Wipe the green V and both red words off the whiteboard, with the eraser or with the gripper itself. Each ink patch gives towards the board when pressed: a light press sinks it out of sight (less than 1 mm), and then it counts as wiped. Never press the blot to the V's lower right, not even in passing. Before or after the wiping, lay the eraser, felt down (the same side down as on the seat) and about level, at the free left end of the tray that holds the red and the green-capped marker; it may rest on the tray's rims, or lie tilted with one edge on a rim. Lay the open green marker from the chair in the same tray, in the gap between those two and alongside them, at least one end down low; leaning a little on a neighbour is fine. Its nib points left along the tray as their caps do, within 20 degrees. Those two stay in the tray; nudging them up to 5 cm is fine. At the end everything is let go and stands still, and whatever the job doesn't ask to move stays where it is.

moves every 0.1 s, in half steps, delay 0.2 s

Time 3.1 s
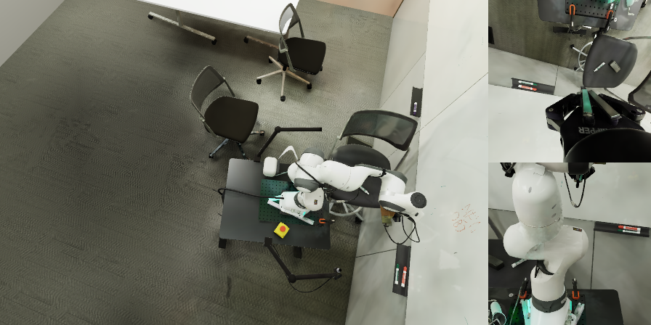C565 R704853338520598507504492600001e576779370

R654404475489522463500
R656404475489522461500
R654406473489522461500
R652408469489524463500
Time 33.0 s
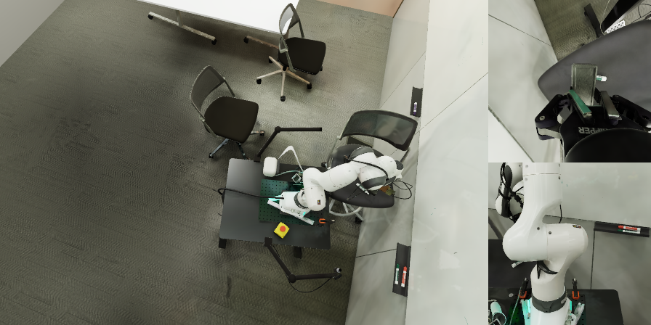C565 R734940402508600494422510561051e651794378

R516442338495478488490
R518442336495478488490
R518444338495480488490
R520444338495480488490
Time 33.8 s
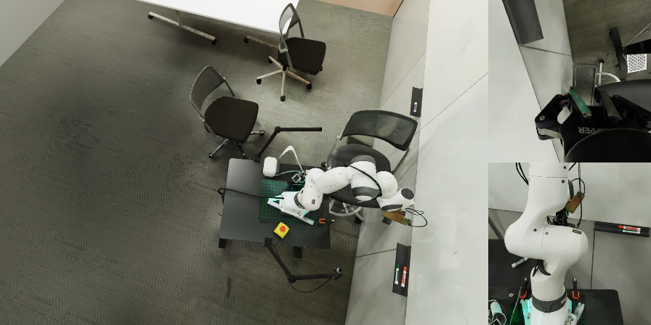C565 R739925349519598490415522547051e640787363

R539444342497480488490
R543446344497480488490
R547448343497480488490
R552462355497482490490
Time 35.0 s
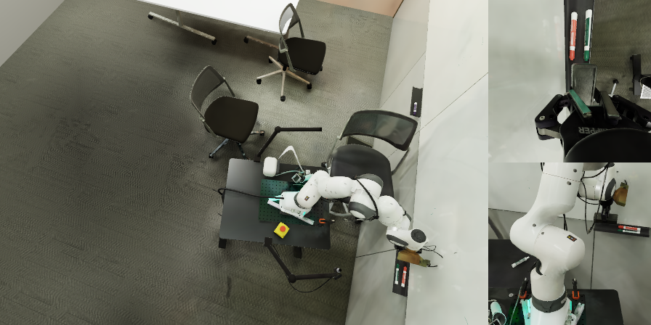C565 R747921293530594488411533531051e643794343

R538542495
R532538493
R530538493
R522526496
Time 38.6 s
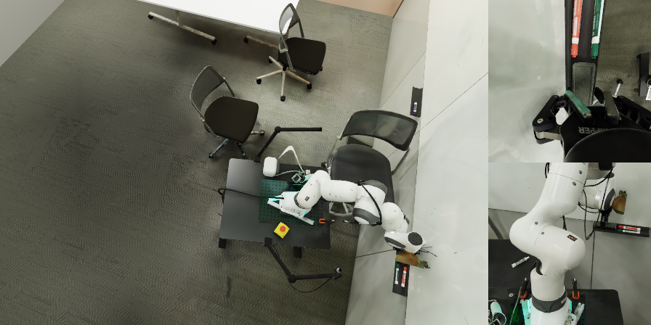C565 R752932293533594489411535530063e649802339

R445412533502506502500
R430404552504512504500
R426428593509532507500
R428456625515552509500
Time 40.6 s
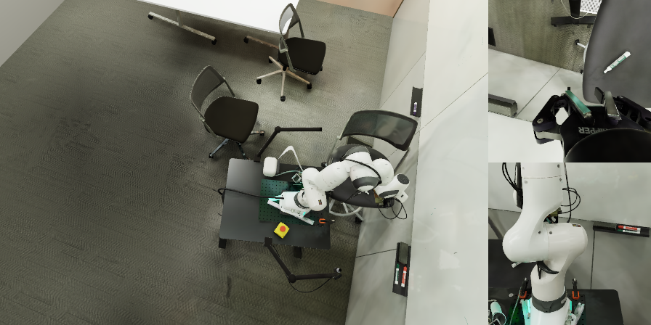C565 R731928376509599490513509599063e639786376

R471530633511576509500
R477538632511576509500
R486564616509566509500
R492588597507556507500
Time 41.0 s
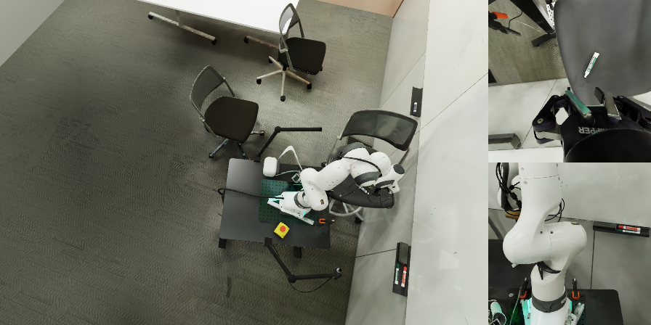C565 R726932397504600495548502588063e640787382

R501600564504538506500
R507604540502526504500
R512588519502516502500
R515568511500510502500
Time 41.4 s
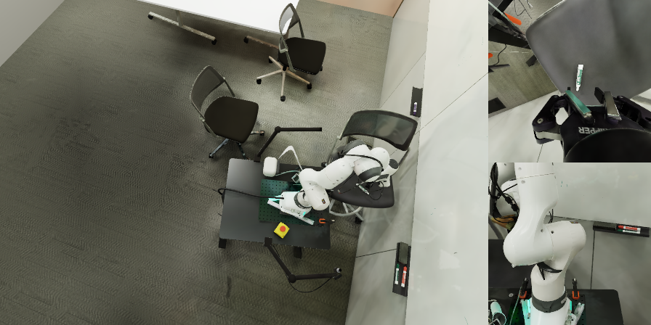C565 R722942411501600499568500573063e646791388

R511538509500506502500
R507514507
R507500507
R507496507
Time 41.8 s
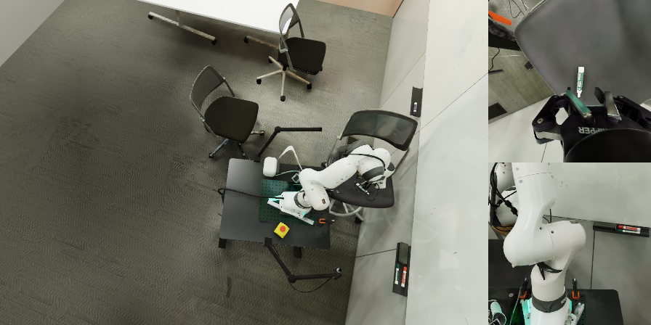C565 R722952412500600499571501570063e652797391

R505496508
R505498508
R503498508
R503498508
R503498506
hold
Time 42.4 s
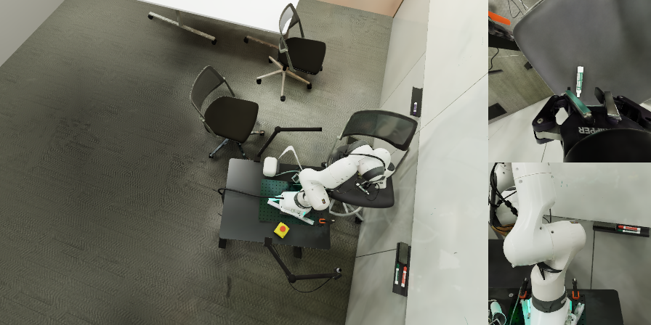C565 R723952412500600499571500570063e653798391

hold
hold
R498502496
R498502496
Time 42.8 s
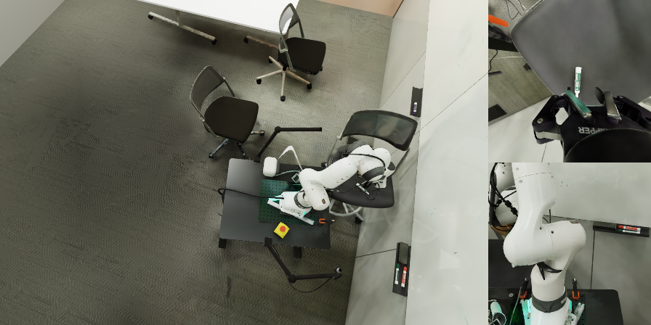C565 R723952413501600500572500569063e653798391

hold
hold
hold
hold
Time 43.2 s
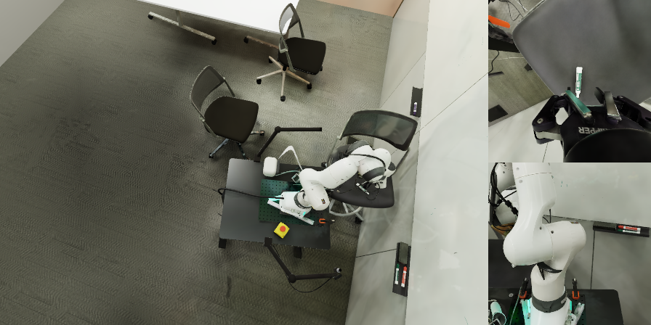C565 R723952413500600500573501569063e653798391

hold
R497516506500500500480
R491532515500500500480
R484558523500500498483
R481578532500502498492
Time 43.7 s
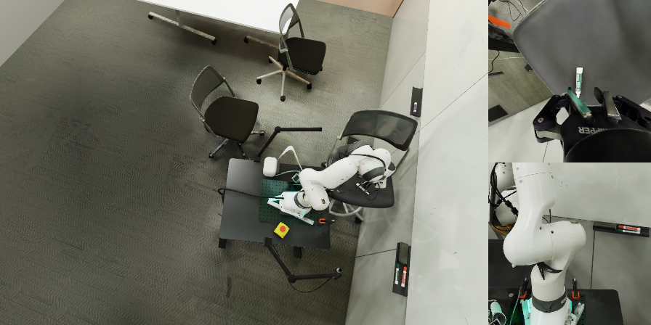C565 R722952413499600499572501569055e654798391

R486586529
R492588525
R502574518499502494500
R509558511501502494500
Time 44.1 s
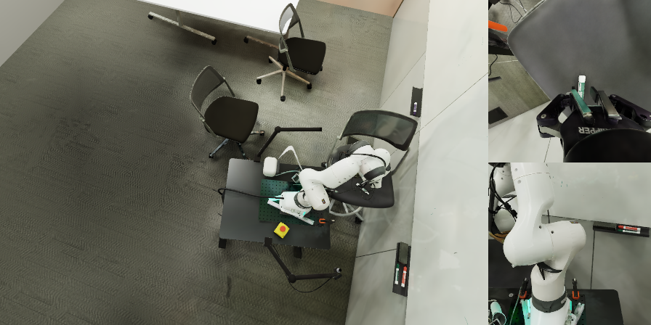C565 R718962416497600499572503569043e658803394

R508534505501502494500
R506514503501502494500
R506500501501502494500
R506496501501502494500
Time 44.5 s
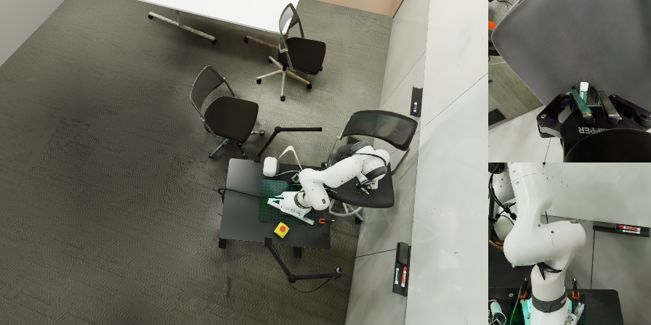C565 R718971417497600499572503569043e662809396

R506496501501502494500
R504496502
R504496502
R504496502
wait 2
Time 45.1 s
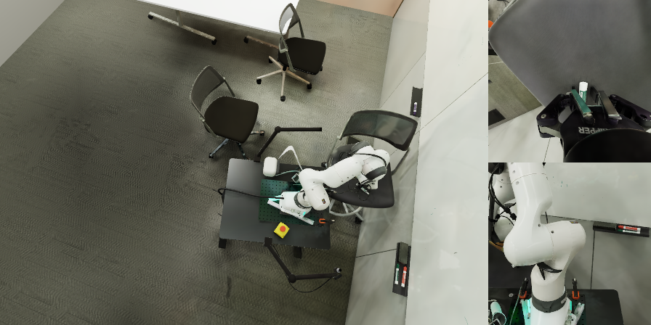C565 R719971418498600499572502569043e662810397

R494498499
R494498497
R496498496
R498498496
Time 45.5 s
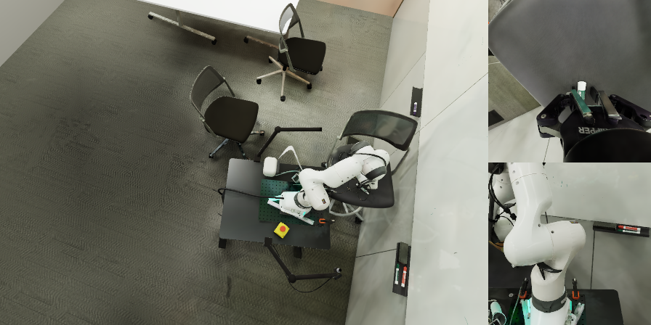C565 R719971418500600500573500568043e662810397

R500496498
R500496498
R500496500
R500496500
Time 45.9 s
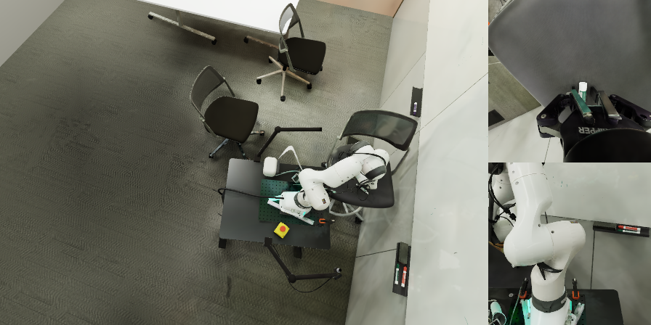C565 R718971418500600500573500568043e662810397

R500496500
hold
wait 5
R498500500500500500460
R500500500500500500460
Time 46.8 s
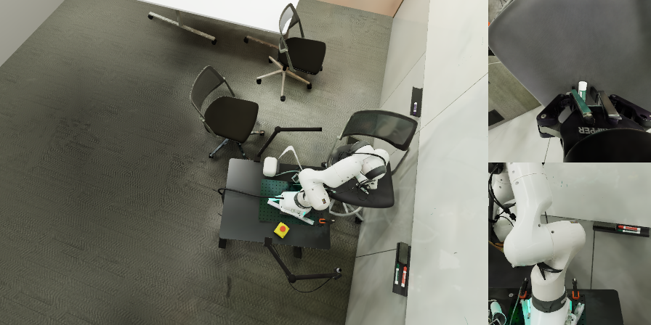C565 R719970418500600500573500568043e662810397

R500500500500500500461
R500500500500500500470
R500500500500500500480
R500500500500500500483
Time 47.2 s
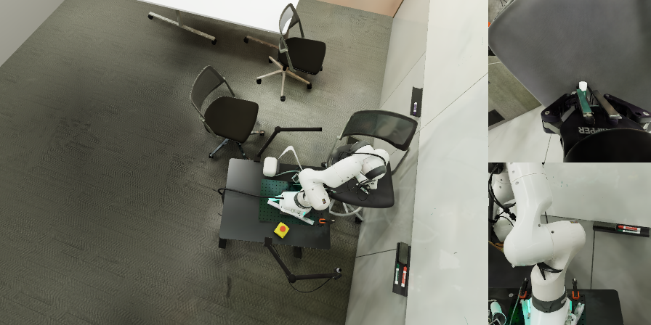C565 R718970418500600500573500568020e662809397

R500500500500500500483
R500500500500500500483
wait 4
R500482500
R500462500
R500430498
R497404494498498502490
R497380466496488504490
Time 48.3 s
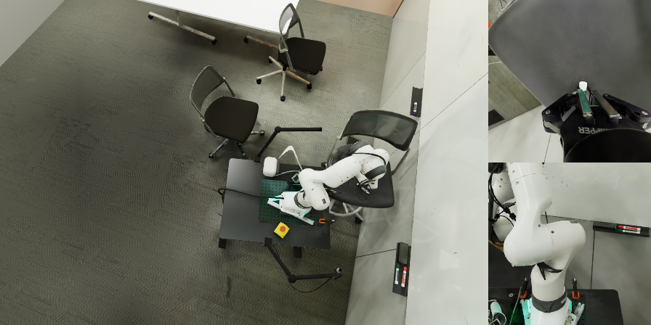C565 R719968418501600500573499568018e660808397

R497366440493478507490
R499380392489462507490
R501402353485450509490
R505428325483440510490
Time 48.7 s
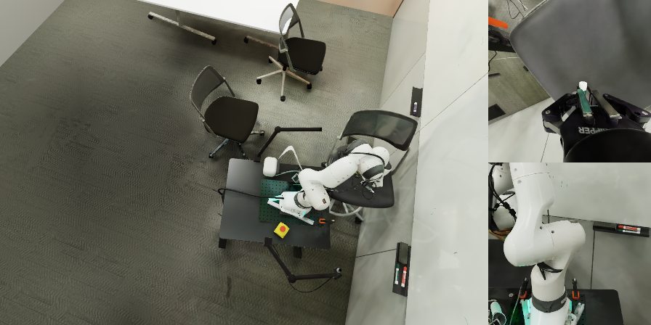C565 R721951413500600498567502574018e652797392

R508446313483436511490
R510456310483434511490
R512458316483434511490
R515456318483432510490
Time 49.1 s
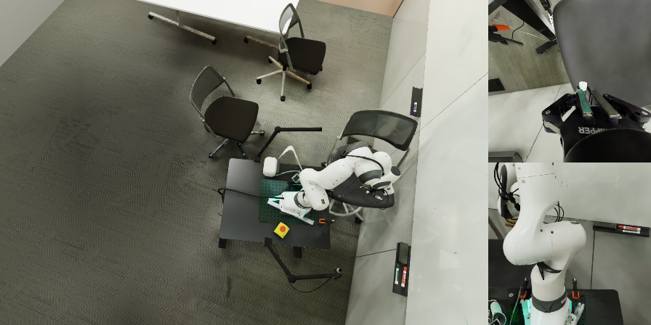C565 R722942390498600491547509588018e646790384

R517454320481432510490
R517454320481432510490
R519452320481432510490
R521452318481432510490
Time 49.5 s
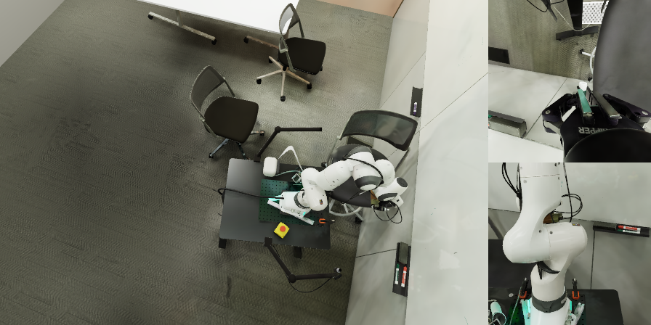C565 R724936364498598482516518597018e643788376

R524452315481432510490
R530452315481432510490
R536454314481432508490
R540454314481430508490
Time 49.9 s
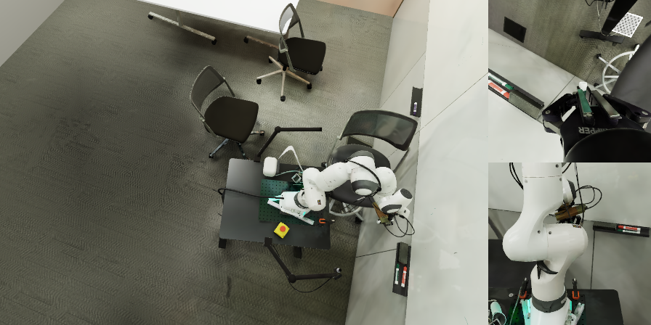C565 R724929338500597474483526595018e641787369

R540456312480430506490
R540458310479430508490
R542460308479430508490
R544464308479430508490
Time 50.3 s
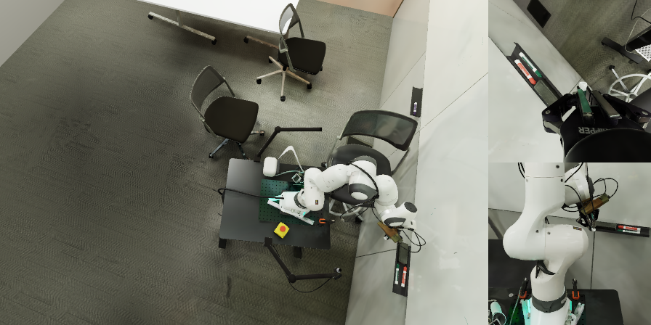C565 R727922312506594468452531582018e639786363

R546468307479430508490
R546472309479432508490
R548474311481432508490
R553482321483436508490
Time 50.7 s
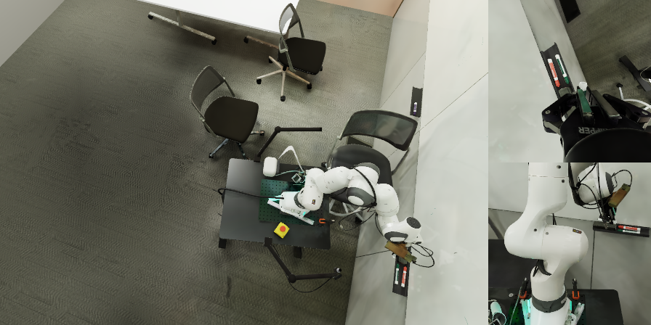C565 R729914285514592462427535559018e639788355

R556488329485440507490
R562524358486452505490
R566556384490464501490
R566584424494476499490
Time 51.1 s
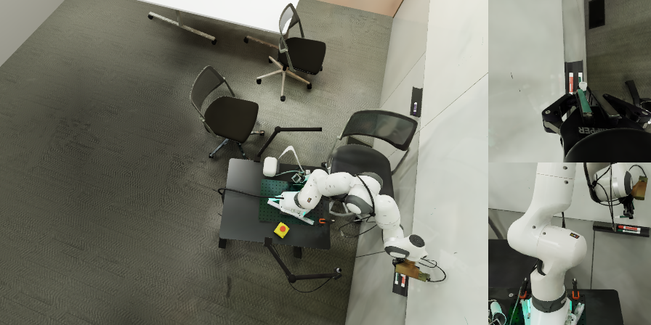C565 R731909261521589461412535531018e640792345

R562600451498486498490
R551590467500492498490
R544576474500494496490
R534560475498496496490
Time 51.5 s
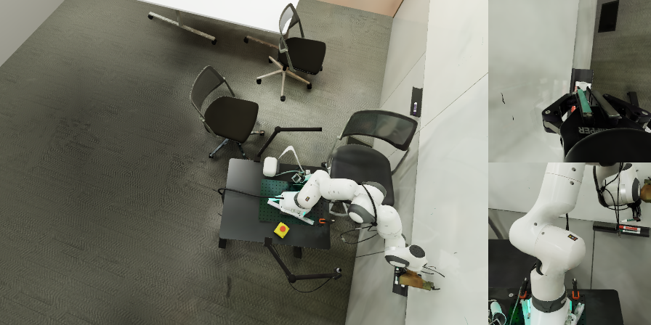C565 R736918251524589461408534520018e645800337

R528552478
R522548478
R520546478
R513534483
